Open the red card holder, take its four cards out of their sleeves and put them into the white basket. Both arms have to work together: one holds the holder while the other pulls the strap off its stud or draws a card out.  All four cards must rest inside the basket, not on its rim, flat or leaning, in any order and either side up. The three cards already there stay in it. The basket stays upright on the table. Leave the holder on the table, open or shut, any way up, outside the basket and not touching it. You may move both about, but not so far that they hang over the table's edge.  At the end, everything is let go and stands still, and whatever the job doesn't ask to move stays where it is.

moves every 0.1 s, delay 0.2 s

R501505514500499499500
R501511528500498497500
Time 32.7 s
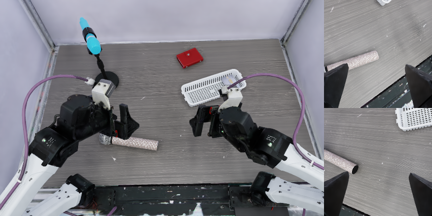C561 R531689344461550578591531526090 L470680339556552564583466455090

R501515541501497496500
R497511532502496497500
R492512531503493497493
R492509533504492498493
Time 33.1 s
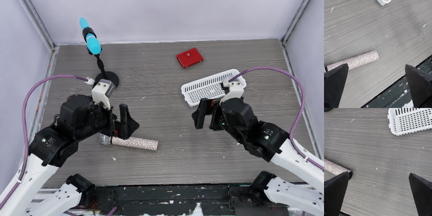C561 R534692352465552578593529522090 L470680339556552564583466455090

R493506542505492499495
R495506536505494498500
R493504536505493498500
R491499538507492499500
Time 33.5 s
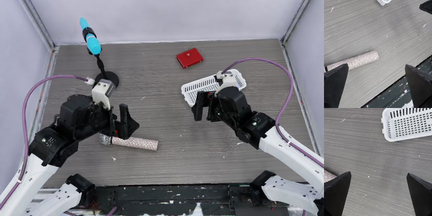C561 R534699362466556575594525524083 L470680339556552564583466455090

R492499547507493499500
R494495541507495500500
R492491542509494500493
R492489543509493500493
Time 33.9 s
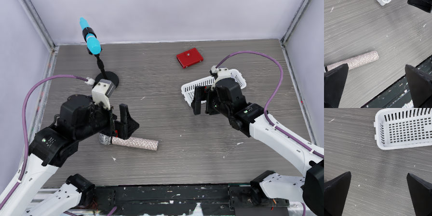C561 R534706371466560572594521527083 L470680339556552564583466455090

R493492551509494499494
R494493543508495499500
R495495542508495499500
R494494543508494499500
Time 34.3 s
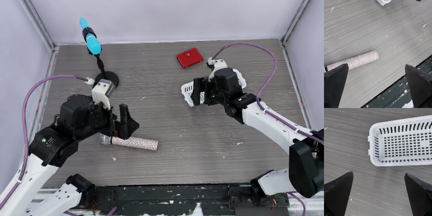C561 R534709382465560572594519529077 L470680339556552564583466455090

R494495552508494498500
R496494543508495499500
R496497542507495498493
R496497542507494498493
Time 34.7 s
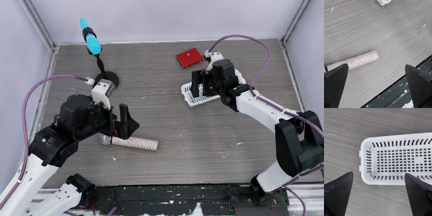C561 R534713394465561571593516532076 L470680339556552564583466455090

R495498551508494498495
R497497542507495498500
R497499540506495497500
R496498542506495497500
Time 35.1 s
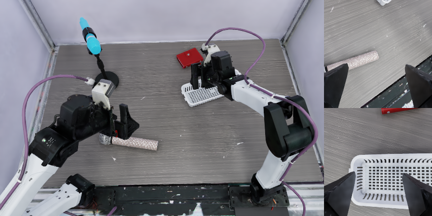C561 R534717405465561571593513535070 L470680339556552564583466455090

R496499550507494497500
R499502539505495497500
R501507536503495497500
R500506538503495496500
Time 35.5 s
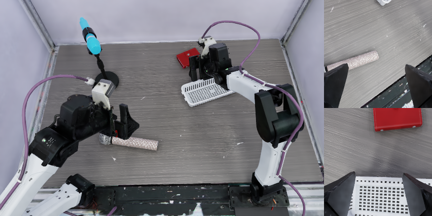C561 R534719417465560572592509538070 L470680339556552564583466455090

R498504544504495496500
R499504536503496497500
R500506528502496497500
R500505523501496497500
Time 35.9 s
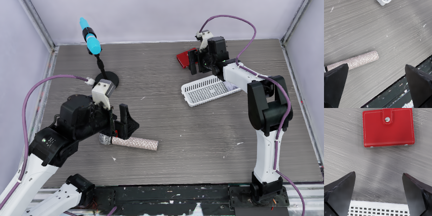C561 R534723428465560572592505540070 L470680339556552564583466455090

R499502524502496497500
R499502522502496497500
R500502517501496498500
R500502514501497498500
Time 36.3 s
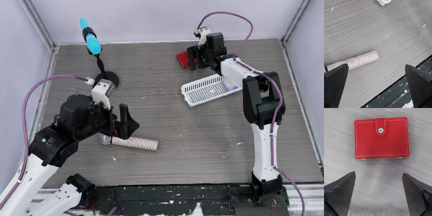C561 R534726436465560572591503541070 L470680339556552564583466455090

R500500512501497499500
R500499512501497499500
R499499512501497499500
R499499513502497499500
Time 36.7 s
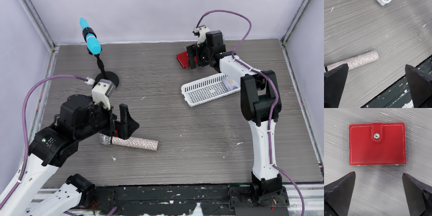C561 R534728439466561571591502542070 L470680339556552564583466455090

R499499510
R499499506
R500497505
R499495505
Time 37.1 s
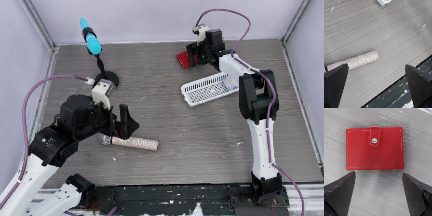C561 R534729442465561571590501543070 L470680339556552564583466455090

R499495505
R499495505
R499496504
R500498502
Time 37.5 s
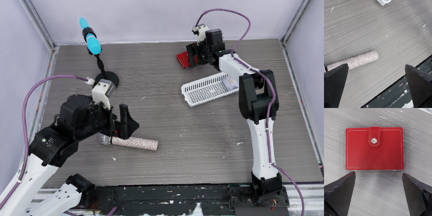C561 R534728442465561571590501544070 L470680339556552564583466455090

hold
hold
hold
hold
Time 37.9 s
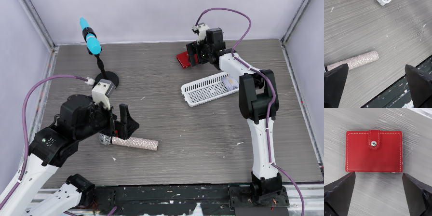C561 R534728443464561571589500545070 L470680339556552564583466455090

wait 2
R493500509500501500493
R486501518500501500493
R480503525500501500487
R481507523498501499492
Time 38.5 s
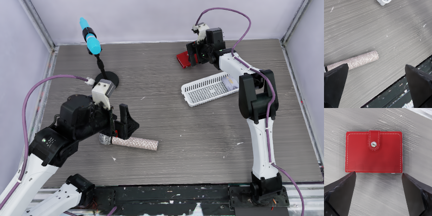C561 R534727444464560571589500545066 L470680339556552564583466455090

R483510511496501499494
R484514505495501499500
R487517501495501499500
R489516504497502499500
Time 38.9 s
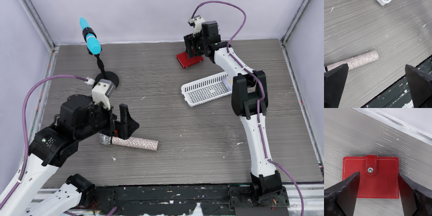C561 R530727454463558573589499546056 L470680339556552564583466455090

R491515502497502499500
R493514499497502499500
R494511497498502499500
R494510497
